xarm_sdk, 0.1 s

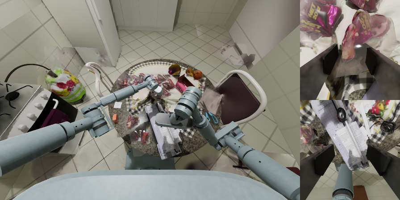R 337 -108 203, 14 -3 -99, -14 -99 1, 73. L 678 -59 33, 26 -25 -93, -59 -81 5, 53. Base. Head 0 60. Camera 173 -1 792, 50 0 -87, 0 -100 0
right.set_servo_cartesian([337.1, -108.3, 202.7, 179.6, -8.1, -8.2])
right.set_gripper_position(705)
left.set_servo_cartesian([678.5, -58.8, 33.2, 177.2, -21.0, -35.1])
left.set_gripper_position(516)
base.move(0.0, 0.0, 0.0)
head.move(0.1, 60.0)

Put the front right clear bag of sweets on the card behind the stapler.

right.set_gripper_position(694)
left.set_servo_cartesian([678.6, -58.2, 29.0, 177.2, -21.0, -35.1])
left.set_gripper_position(461)
head.move(0.0, 59.9)
